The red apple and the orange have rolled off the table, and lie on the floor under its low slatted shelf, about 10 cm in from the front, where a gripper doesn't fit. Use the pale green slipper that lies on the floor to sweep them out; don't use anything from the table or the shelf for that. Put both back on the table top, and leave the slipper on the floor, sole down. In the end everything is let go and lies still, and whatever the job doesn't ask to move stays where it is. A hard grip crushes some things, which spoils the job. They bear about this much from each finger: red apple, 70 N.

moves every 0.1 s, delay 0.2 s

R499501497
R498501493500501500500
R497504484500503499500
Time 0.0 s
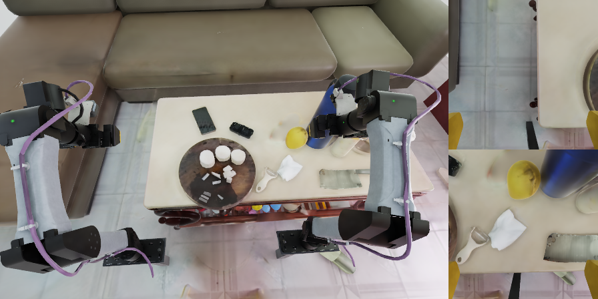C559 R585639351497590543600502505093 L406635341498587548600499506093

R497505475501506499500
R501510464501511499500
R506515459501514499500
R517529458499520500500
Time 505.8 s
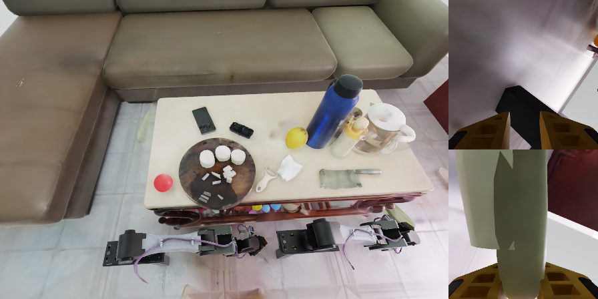C559 R734782308584534543514411543016 L555807291577561517548426546019

R485525502499500508490
R485525502499500507490
R485525502499500507490
R486523502499500507490
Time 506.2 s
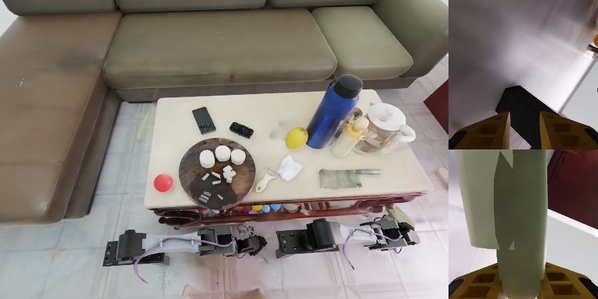C559 R734782308584535542515411543016 L555807291577561517548426546019

R488518501499500506490
R489517500499500505490
R491514499499500504490
R494511499498499503490
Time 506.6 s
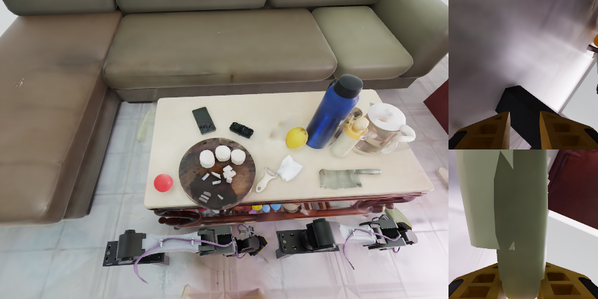C559 R732785309583537542518411543016 L555807291577561517548426546019

R494511499498499503490
R494510499498499503490
R494510499498500503490
R494510499498500503490
R495509499
R496508499
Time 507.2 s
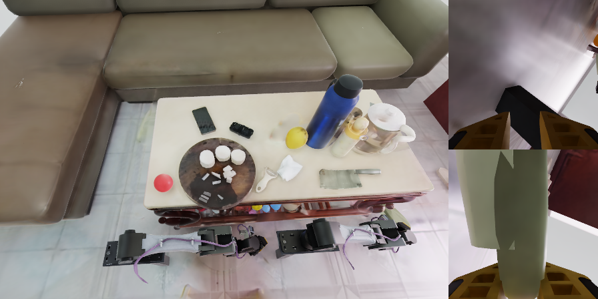C559 R732786309583537542518411543016 L555807291577561517548426546019

R496508499
R496507499
R497506500
R497505500
R498504500
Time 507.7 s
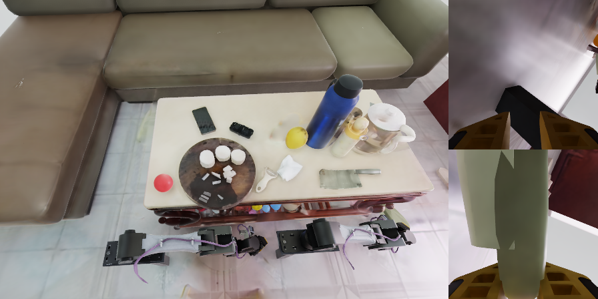C559 R731786309583538542519411542016 L555807291577561517548426546019

R498504500
R499503500
R499503500
R500502500
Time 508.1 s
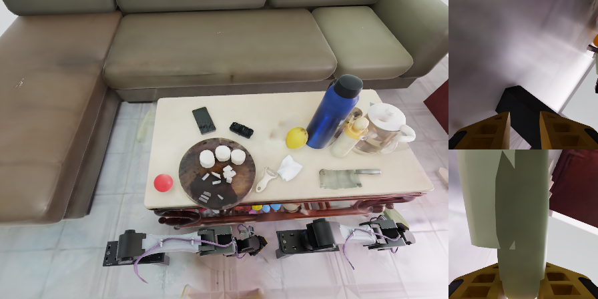C559 R731787309582538542520411542016 L555807291577561517548426546019

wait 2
R500501497498499499490
R501499493
R501498487499500499490
R501497481
R501496478499501499490
R503494473
R505492471498503498490
R506490469497503497490
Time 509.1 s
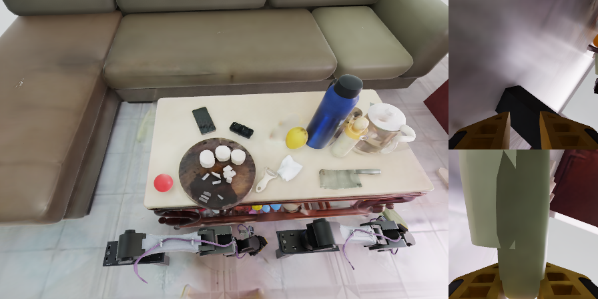C559 R729788307581540543522411540016 L555807291577561517548426546019

R508487466496504497490
R510485464496505496490
R512484464496506495490
R514482465495506494490
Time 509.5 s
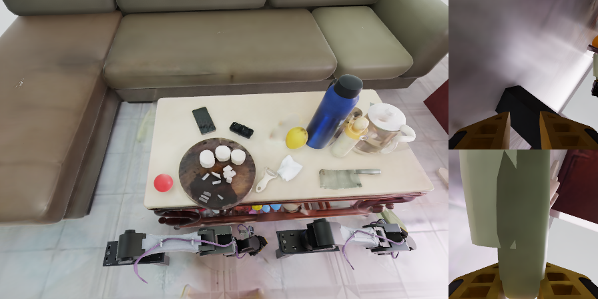C559 R728789304580541544525411539016 L555807291577561517548426546019

R516477469495504493490
R518472471496503492490
R521466473499502490490
R524460476501501488490
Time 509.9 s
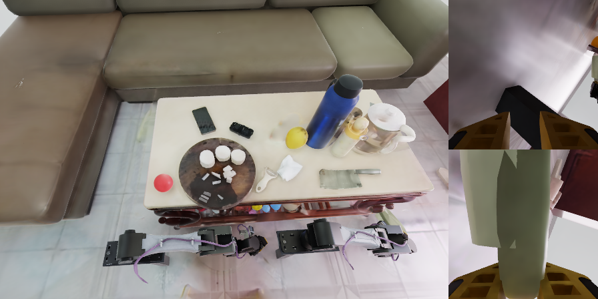C559 R727790301579543544527412538016 L555807291577561517548426546019

R524461477503502489490
R524462479504503490490
R525462480503504490490
R525462481503504490490
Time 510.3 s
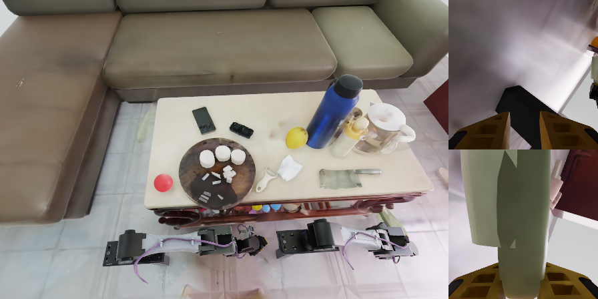C559 R727789299578543545527411537016 L555807291577561517548426546019

R525462480503505490490
R525462481503505490490
R525462481503505490490
R524465483504504491490
R522467486504505492490
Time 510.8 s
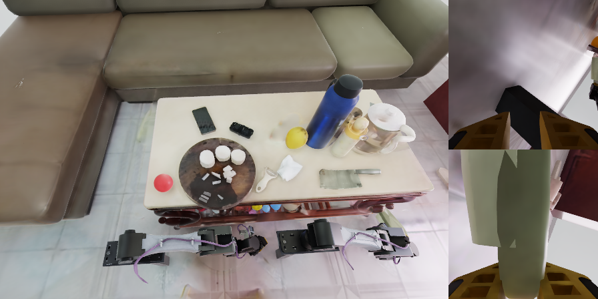C559 R727789299578543546527411537016 L555807291577561517548426546019

R520470492504504492490
R518472499504502493490
R515475505504501493490
R513477507505500494490
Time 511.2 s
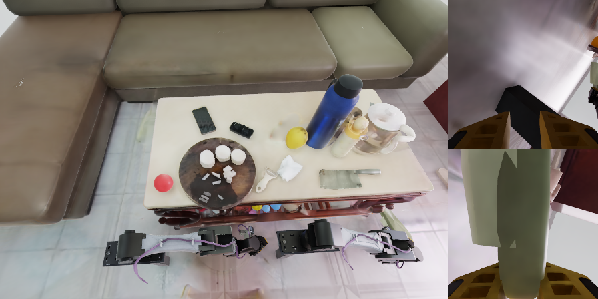C559 R729787293581542542527411537016 L555807291577561517548426546019

R511478508505499494490
R510479508504499494490
R508482506503499495490
R505489506503499496490
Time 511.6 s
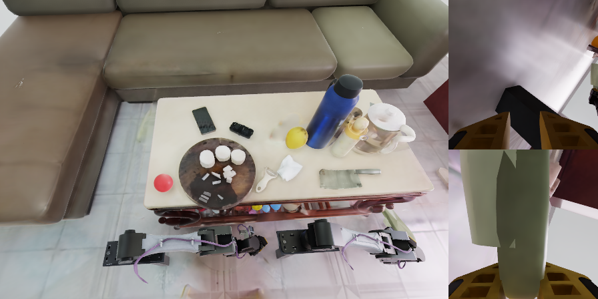C559 R731786292582541541526411536016 L555807291577561517548426546019

R501496506
R497502506
R494508506500498502490
R493510505500498503490
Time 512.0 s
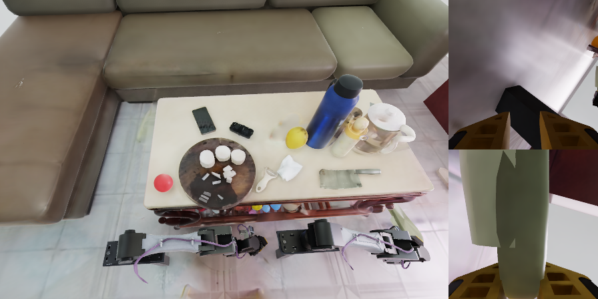C559 R735779292585534540521408533016 L555807291577561517548426546019

R493510503500498503490
R494510501
R494510500
R494510499
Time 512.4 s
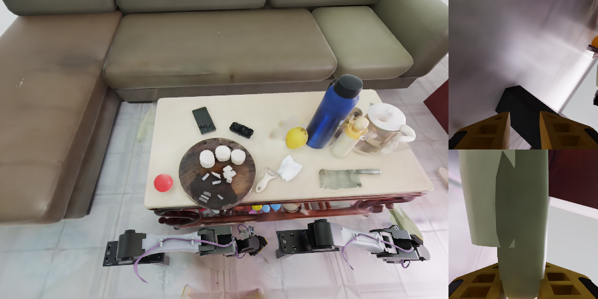C559 R734779294584534543520408533016 L555807291577561517548426546019

R495510499
R495509499
R494509496499501502490 L500499498500502500540
R492508494 L501498496501503499540
R489507485500504503490 L502495490501507498534
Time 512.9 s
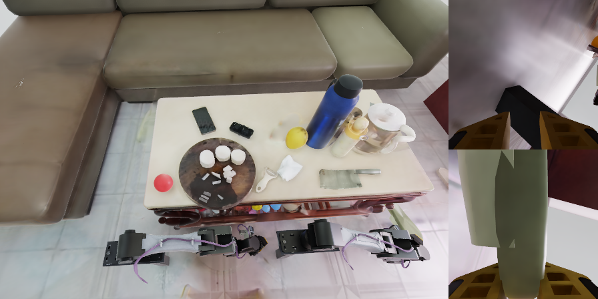C559 R734779294584533543520408533016 L555807291577561517548426546019

R488503477501506502490 L503493484502510497514
R490490462502509501490 L505488476502516495507
R498474447503513498490 L508481468503520492500
R500466431503515501490 L510474458504526489500
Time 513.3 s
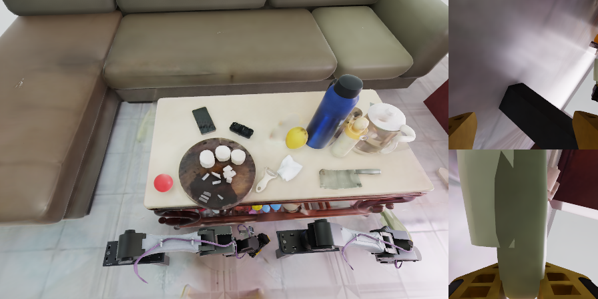C559 R726787293581541542529410532016 L555807289578561514550426544071

R499468421504517505490 L513466452504530486500
R499475430503515513490 L517457449505532482500
R500483444501512520490 L520449450505533479500
R496492469498508529490 L521443449506533477500
